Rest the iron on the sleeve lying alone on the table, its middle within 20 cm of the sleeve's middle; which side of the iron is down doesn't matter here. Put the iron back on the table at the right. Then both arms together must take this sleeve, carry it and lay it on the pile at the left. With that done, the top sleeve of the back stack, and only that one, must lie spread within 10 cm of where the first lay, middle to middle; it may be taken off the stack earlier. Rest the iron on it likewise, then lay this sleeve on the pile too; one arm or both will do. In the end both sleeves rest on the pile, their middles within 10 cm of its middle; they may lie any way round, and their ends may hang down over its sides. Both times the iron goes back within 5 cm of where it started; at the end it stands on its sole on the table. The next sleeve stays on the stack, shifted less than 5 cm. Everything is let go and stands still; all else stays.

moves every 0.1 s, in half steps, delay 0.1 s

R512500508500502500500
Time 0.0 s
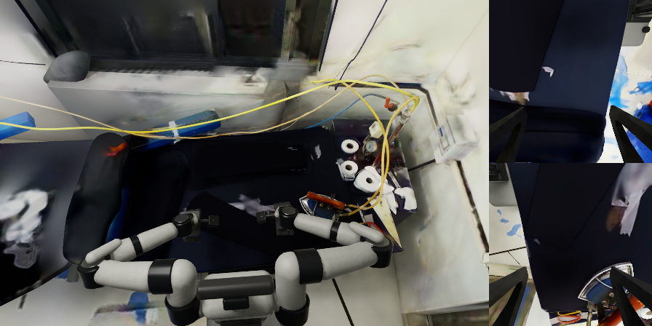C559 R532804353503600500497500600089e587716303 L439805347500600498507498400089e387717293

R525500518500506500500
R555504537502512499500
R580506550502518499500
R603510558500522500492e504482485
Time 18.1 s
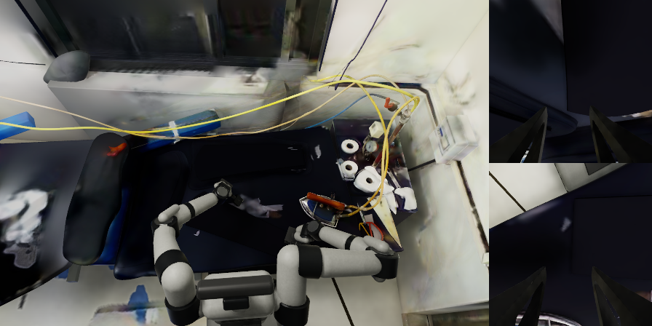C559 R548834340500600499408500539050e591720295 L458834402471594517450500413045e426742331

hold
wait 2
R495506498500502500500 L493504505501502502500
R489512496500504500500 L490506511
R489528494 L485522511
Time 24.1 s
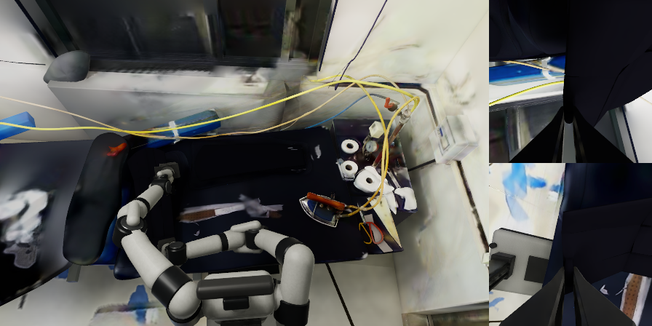C559 R408805320464593499472490595009e503762326 L400793423470563572405484474008e410709318

R433522492497506508492 L487554499486510497493
R454534489499504507492 L496566500483506496493
R477548488 L516582506480506493493
R491558484e502520484 L523592508477504492493
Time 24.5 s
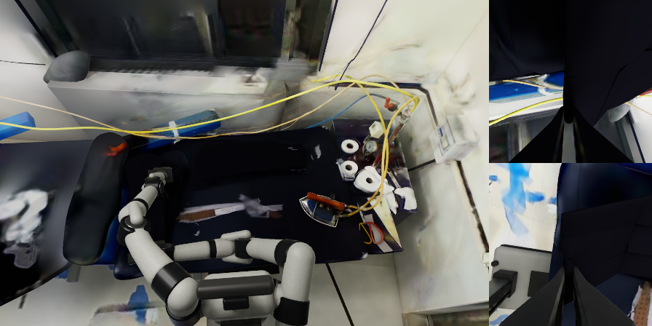C559 R397812319460592498478492597009e494766319 L393803422474570566404483480008e412715321

R501556482e507520486 L520598507477502492493
R505556481 L527598506477504492493
R508548479 L528590503478504494493
R508540477 L538582492482504493493
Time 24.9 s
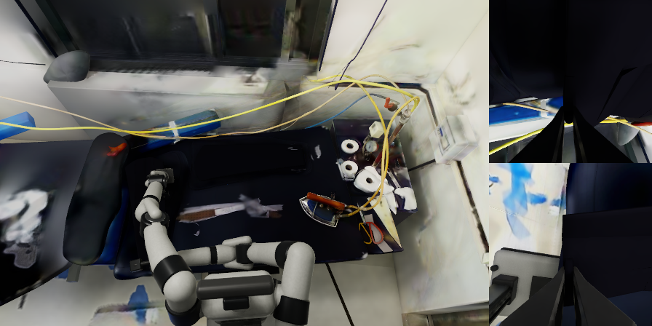C559 R397822314459591498478492597009e495771315 L391817425476579557403484482008e421729329

R502518484 L531554496487502495493
R499508492 L515530504493502499493e458526494
R497506493 L492512506497500503493
R495502489501498502527 L493512499496500502528
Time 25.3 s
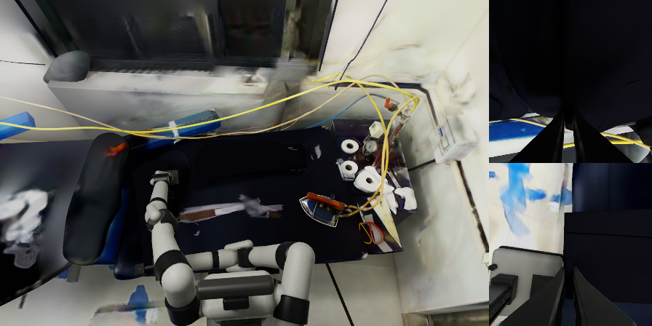C559 R398828312460592499479492597009e496774313 L395825426480583552402486484008e424737333

R498500490500498500527 L508512499498502501528
R498498496500498500522 L512504503500502500522
L511500504
L509500505
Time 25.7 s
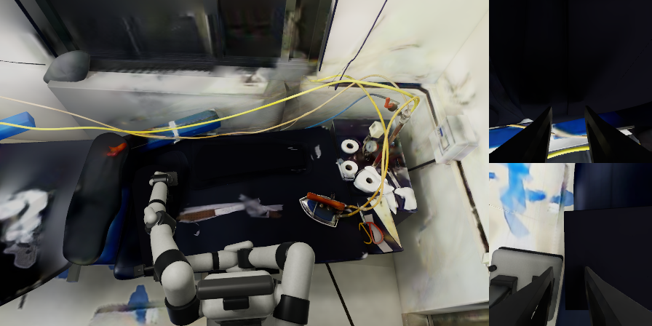C559 R398828311460592499478491597034e496774312 L394827425479584550402485484035e422739332

L509498505
L508500503
L505500502
L505500502
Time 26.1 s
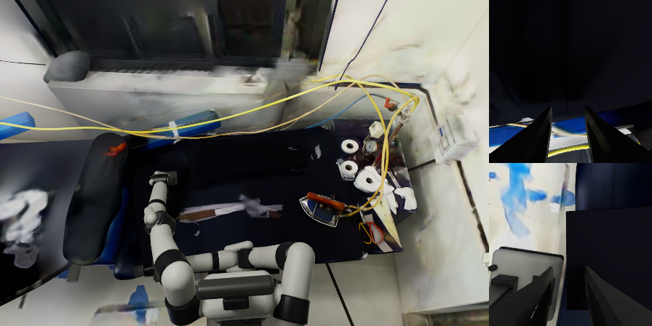C559 R398828311460592499478492597034e496774312 L394827425479584551402485484035e422739332

L504500500
L505500502
L503500501
hold
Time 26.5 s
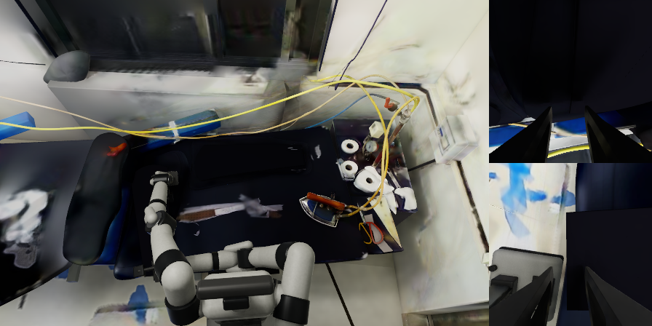C559 R398828311460591499478492597034e496774312 L395827425480584551402486484035e422739332

hold
hold
R503492501 L498494496
R504486500 L501488493
R512468502 L508470492
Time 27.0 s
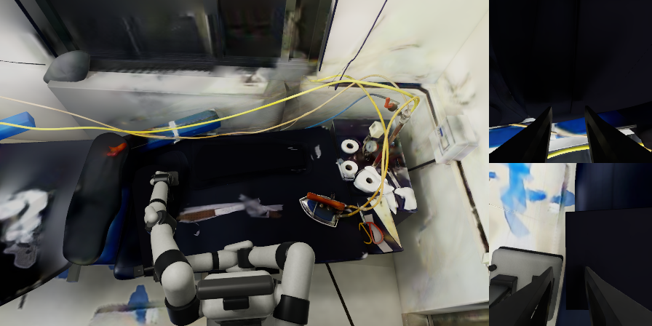C559 R398827311460591499478491597034e496774313 L395827424479584550402485485035e423738332

R512476502 L504466498
R512470502 L507448501e460454478
R528470503 L518446497505494496500e433444466
R530460504 L513450486504488494500
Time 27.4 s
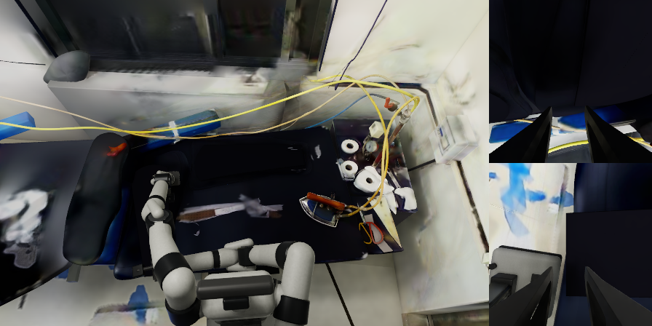C559 R400821311459591500477490597034e498773314 L400822422480584550402486485035e423731331

R543476514498504496500 L511464491505480491500
R557494517499504492500 L522480495503478488500
R577502521498504490506 L539494500504476483500
R589500525498506490506 L550498505505474481500
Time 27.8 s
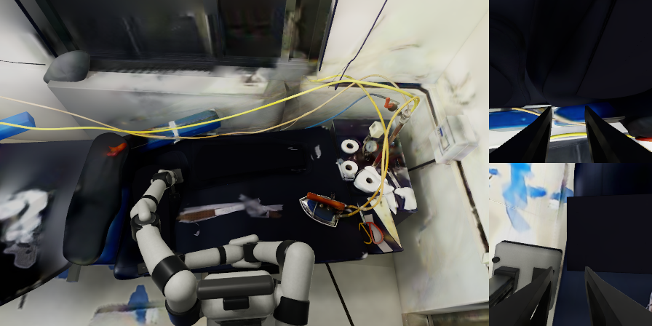C559 R408815312461592500477490597036e503772319 L404816421479585549404492472035e415725326

R598502530498506490507 L547500504504472483500
R600500540503508488500 L545500504504470483500
R602498539502508488506 L551504502503470481500
R601496537502506490500 L550506500504472479500
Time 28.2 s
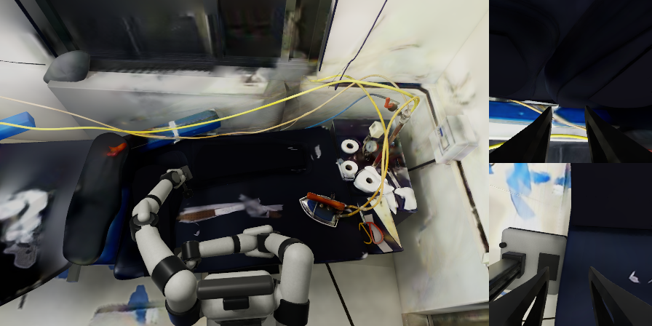C559 R426815315467594498479495598044e517769326 L415816422479586547411504454035e415725326

R602498539502506490506 L548504501505472481500
R602498535502506488500 L546504502503470481500
R601496537503508488506 L548504501503470481500
R601496537503508488500 L553506501503472481500
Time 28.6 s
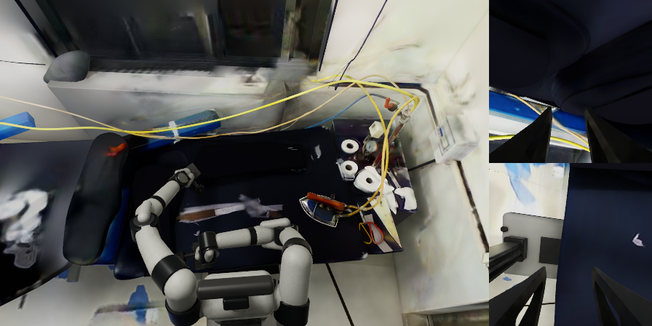C559 R446814320473596498481497598050e532764330 L424816422481587546424516437035e414726326

R601496537502506490506 L564508501502474480500
R600494535501506491500 L562506502502474480500
R603494532500506489506 L560506503503472481500
R602494530500506489500 L560506503503472481500
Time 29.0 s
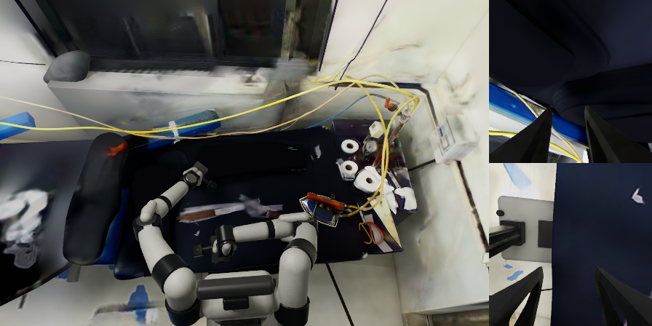C559 R465813326479598499485498599057e549753332 L434816423482588545440526424035e416729327

R613496536502508488506 L563506499502474480500
R623494543502510488500e582364473 L561506500502474480500
R640494553501512487506e582350454 L559506501502472480500
R651488563501514487500 L561508500502472480500
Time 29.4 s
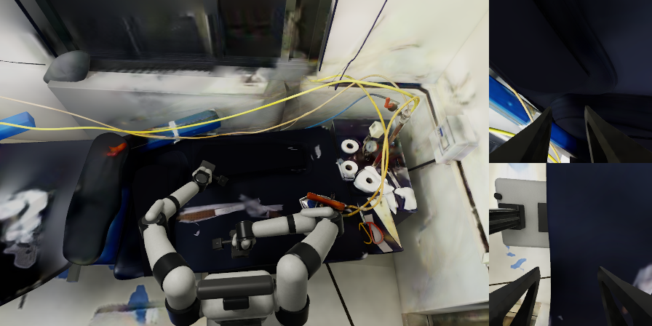C559 R487813331485599498489500599064e565733328 L444817424485588544460535415035e419732329

R650488575504516489505 L563508499502474480500
R647492568502518490500 L563508499502474480500
R631494566501518491500 L562506502503472481500
R614494558499516494500 L564508501503472481500
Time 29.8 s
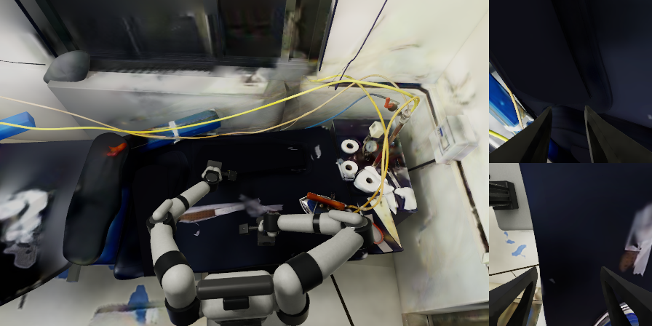C559 R515812344492600499499500600069e577712314 L455817425487589543482540410035e425737331

R596496550500514496500 L563514504505474481500
R585498546501514497500 L552522504503472481500
R583500547501514497500 L541532504502476484500
R582498550501514497500 L541536504503480486500
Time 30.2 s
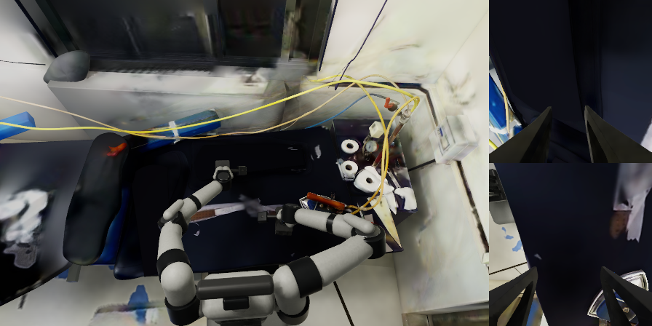C559 R533812353494600499509501600069e581707307 L466819426490589544504544410035e433743334

R580494555501514497500 L528542503501486491500
R579494553501512497500 L518544505499490494500
R578498549499512498500 L506536508501494497500
R578500545499514498500 L505532507
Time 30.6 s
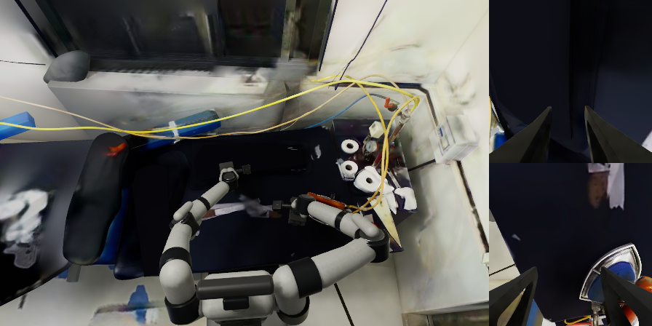C559 R549811364496600500518500598069e582706305 L470826427491590543516543411035e441748335

R578502545499514498500 L506522504
R579502542499514498500 L503516503
R578502545498512496500 L501508502
R575504544497512499500 L499504503
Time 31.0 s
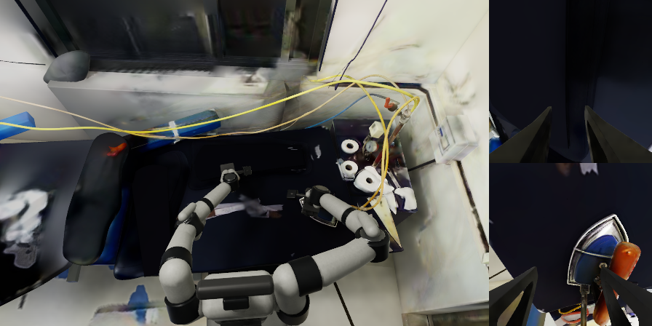C559 R565811374497600501528500596069e582707305 L471830428492590542516543411035e444750335

R571504544497512499500
R568506541497512499500
R555506533499508498500
R544506527499506498500
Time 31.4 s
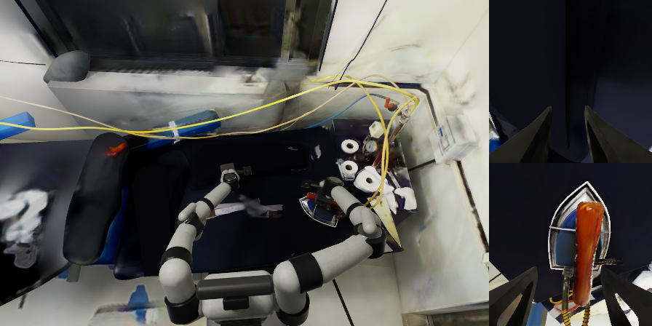C559 R581810383499600501536499593069e582710309 L471830428492590543516543411035e445750335

R527506517498504501500
R514504512
R505504502
hold
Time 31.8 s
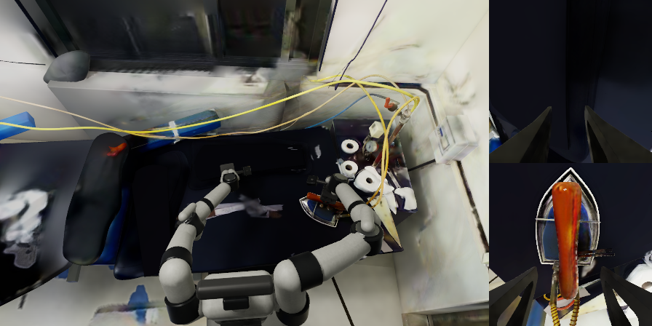C559 R586811386499600501539499592069e581712311 L471831428492590543516544412035e445750335

hold
hold
L500502504
L499506507499502498500
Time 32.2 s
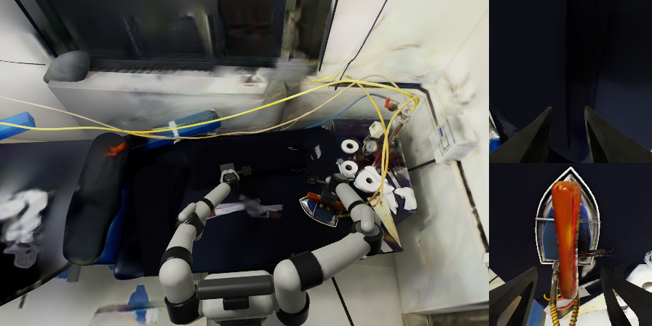C559 R586811386499600501538500592069e581712311 L471831428492590543516544412035e445750335

L498518512
L498526512
L501530508
L510528509
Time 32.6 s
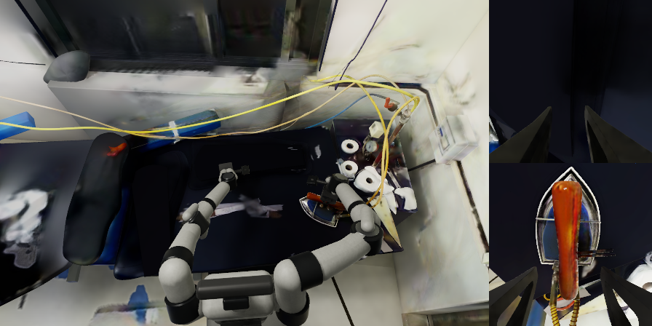C559 R586811386499600500538500592069e581713311 L469834431492590543516544412035e450750335

L510524509
L513524501
L511522495
L511510500
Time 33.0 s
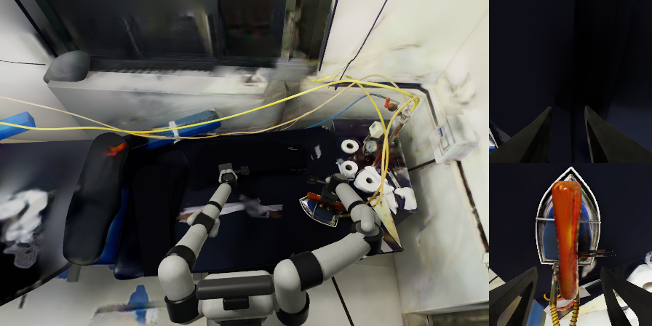C559 R586811386499600500538500592069e581713311 L468839433491590543516544412035e455754335

L511500504501500497465
L512498502501500497465
L507498501500500500480
L502494504500500500492
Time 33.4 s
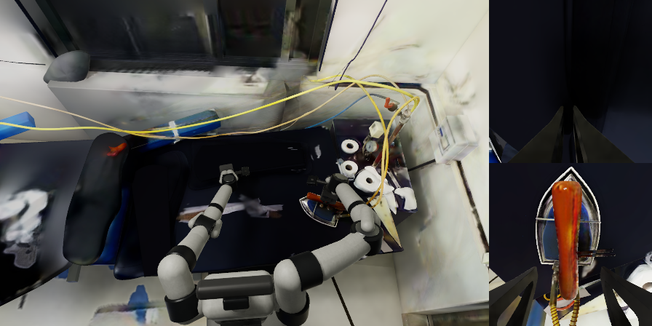C559 R586811386499600500538500592069e581713311 L469840433491590543516544412009e456756334

L505494502499500498492
L503496501499500498492
L501496502
L496496502
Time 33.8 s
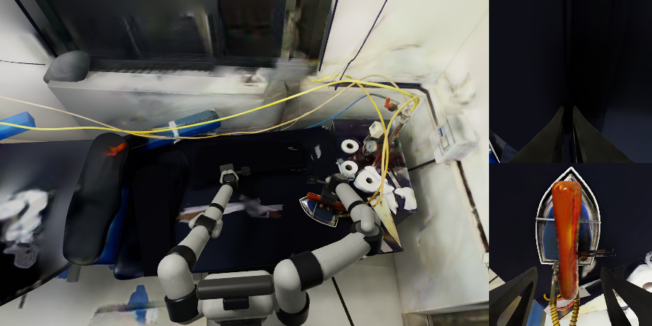C559 R586811386499600500538500592069e581713311 L470840433492590543517544412009e456757334

L496496502
L496498502
hold
hold
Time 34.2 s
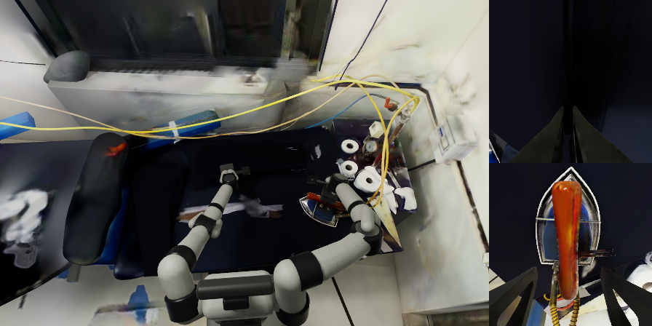C559 R586811386499600500538500592069e581713311 L470840433493590543517544412009e456756335

hold
L500494500
L500486500
L495478489502496499492
L488476477502492499492
L477484457499488498492
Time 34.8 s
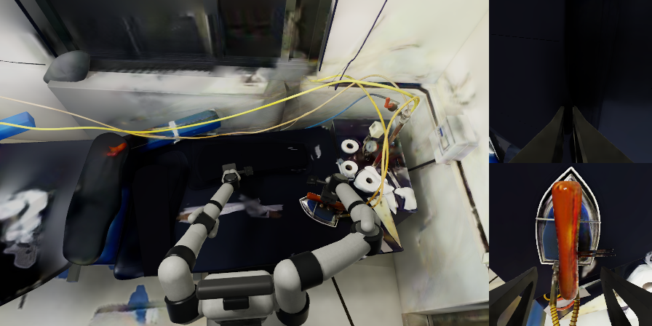C559 R586811386499600500538500592069e581713311 L474837431496590543517543411009e453752335

L469486448499484498492e408502487
L478492423495480493492e395520480
L483504400490478491492
L482520377479476492492
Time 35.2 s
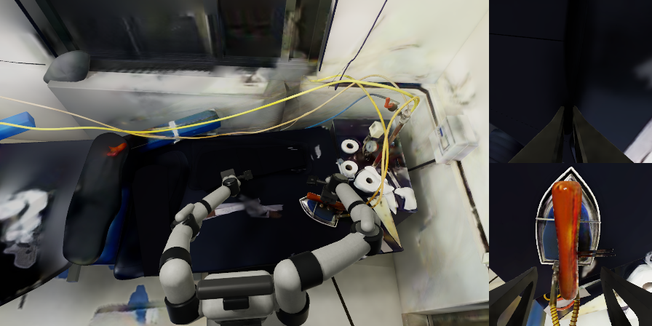C559 R586811386499600500538500592069e581713311 L473834418495591541528540413009e439750333

L482522373474476490492
L486526371472478490492
L486528371472478490492
L484534367468482492492
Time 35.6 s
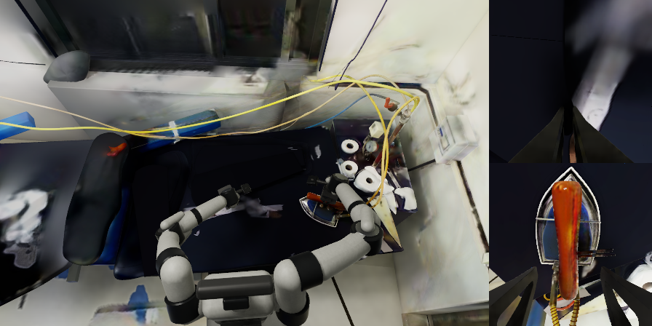C559 R586811386499600500538500592069e581713311 L472837393497597524543524413009e426755327

L481532371467486495492
L478526377472492497492
L477518381479498496492
L467514388486506497492
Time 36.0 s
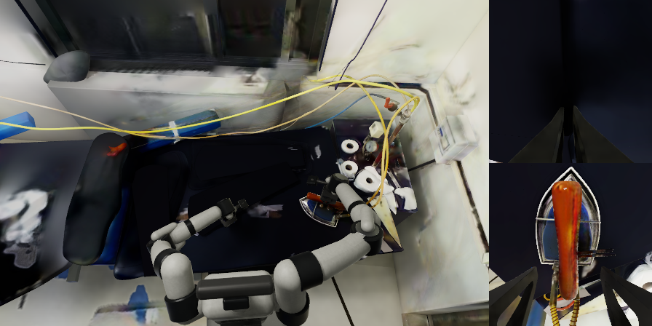C559 R586811386499600500538500592069e581713311 L470841369500600506550505413009e417761319

L459510394492514501492
L458510403494524502492e442452472
L467512408496532502493e452436484
L470504441501534502493
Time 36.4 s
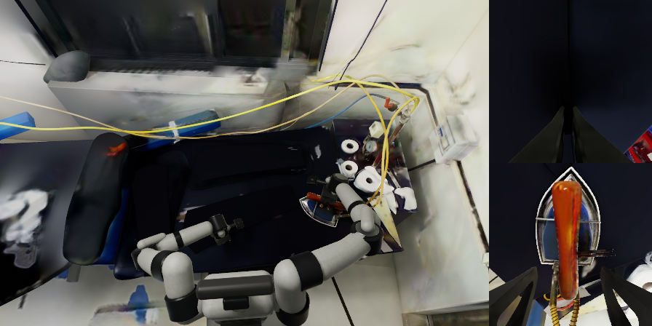C559 R586811386499600500538500592069e581713311 L464844347501600499537499407008e406758312

L478500464504534500493
L488500477503528501493
L495498478500524500493
L503498486499516498493
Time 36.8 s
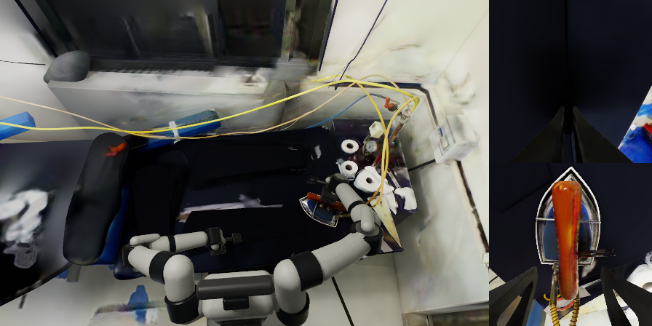C559 R586811386499600500538500592069e581713311 L460844338500600500516500401008e402748311

L502498495502510499493
L500498500502506499523
L501500497500502500523
L502498499500500500518
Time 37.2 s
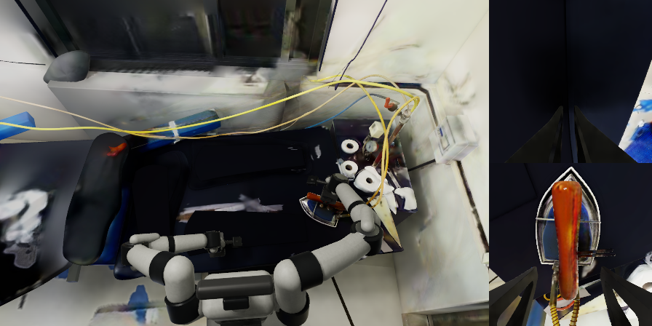C559 R586811386499600500538500592069e581713311 L461844337500600501510501400020e402746312

hold
hold
hold
hold
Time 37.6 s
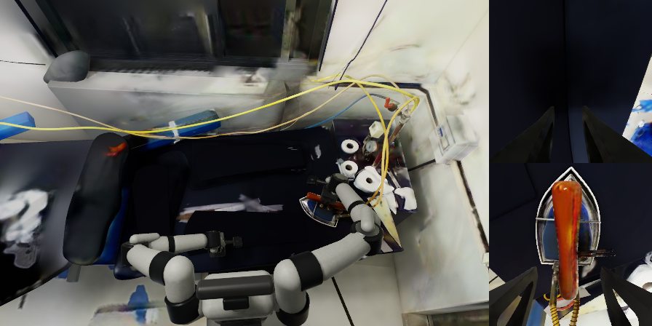C559 R586811386499600500538500592069e581713311 L461844337500600500510500400030e402746312

hold
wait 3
R502506499 L500482500
R501514497 L500464500
R504532498 L491450515502502504500
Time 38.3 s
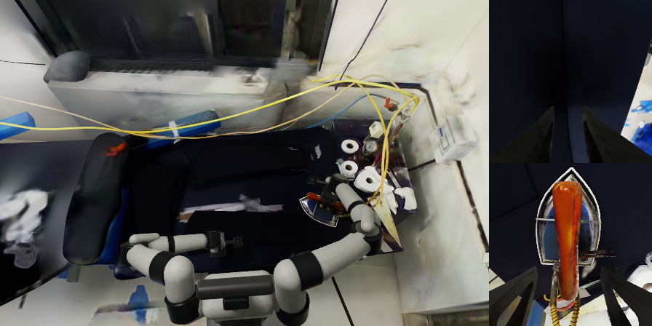C559 R586812386499600500538500592069e581713311 L462842337501600501509501400030e402744312

R502546499 L483448522499500507500
R499554503 L474466557499502513500
R496556502 L468488581498506516500
R500542504 L462498614501510522508
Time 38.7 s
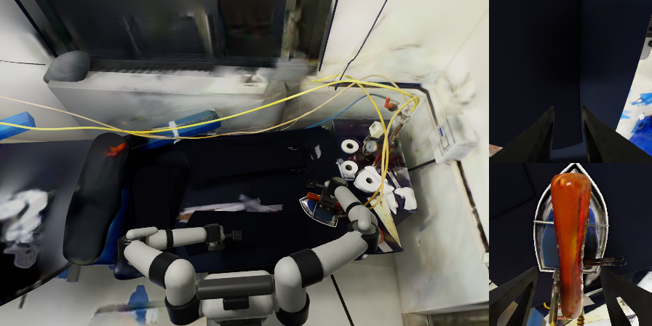C559 R587820385498600499539501592069e581717313 L459834344496600500507500400030e403737315

R500528504 L463496622501512523508
R501510506 L468494629503512523508
R501502508 L468494627501512523505
R501500506 L468496614501510523506
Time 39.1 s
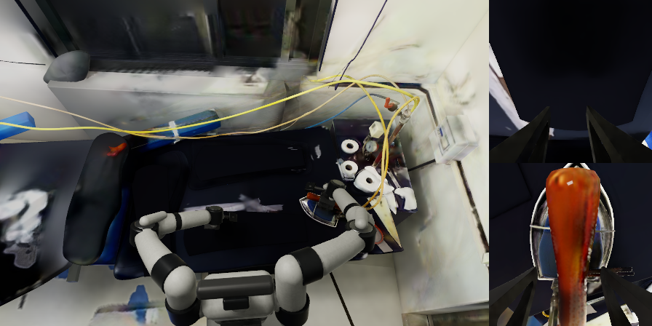C559 R586825385498600499538502592069e580721315 L450834367480598501500501400039e414731324

R501500506 L473496605501510522500
R501500506 L487498571499508513500
R500500504 L491498545501504508500
R502500504499500498460 L497500519
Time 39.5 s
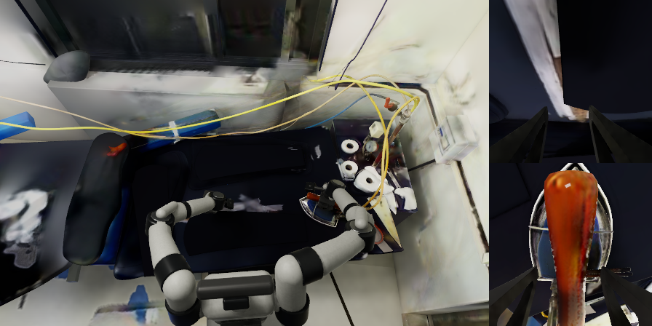C559 R586825386498600499538501592069e580721315 L445834385468595502495501400043e424731330

R503500501499500498460 L497500508
R500500500500500500460
R500498500500502500466
R502498499500502500469
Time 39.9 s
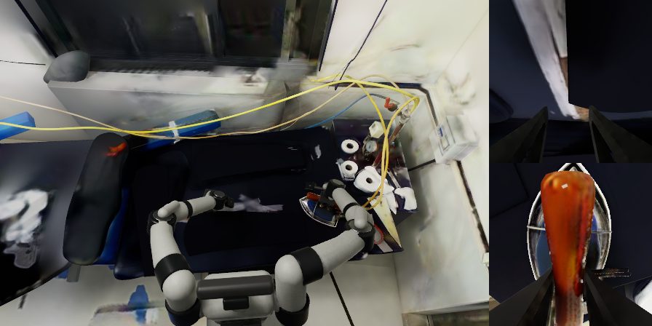C559 R586825386499600500538501593032e580721315 L445834387467594503495501400043e425731331

R502498499499500498469
R502500499499500498469
hold
hold
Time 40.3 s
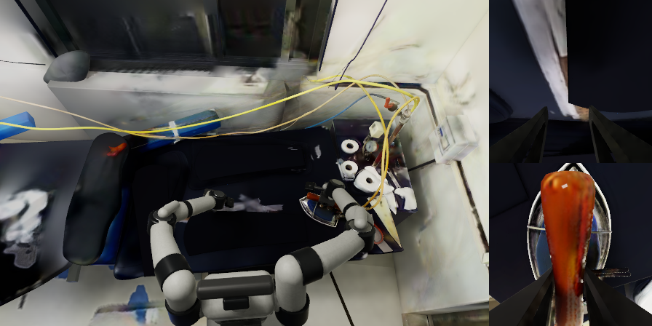C559 R586825386499600499538501592032e580721315 L445834387467594503495501400043e425731331

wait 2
R502488499
R502478499
R493456503
R489434505503496501490
